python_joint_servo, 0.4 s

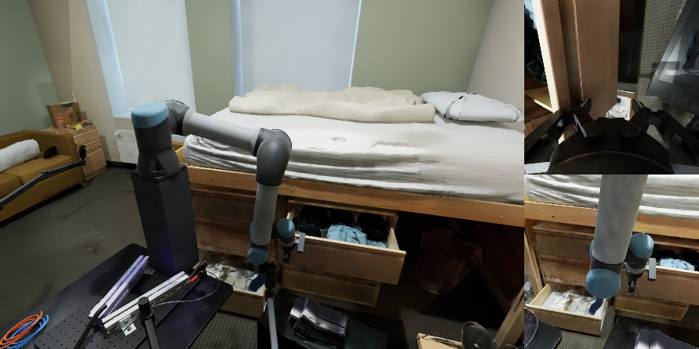R joints -251 14 83 -190 -62 6, 392 -374 -528, 47 10 -88, -85 -20 -48, 82. Camera -632 -750 413, 80 42 -42, 46 -89 0
arm.servo_j([-4.387, 0.246, 1.446, -3.324, -1.074, 0.113])
arm.gripper.move(0.082)

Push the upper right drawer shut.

arm.servo_j([-4.282, 0.283, 1.346, -3.320, -1.027, 0.229])
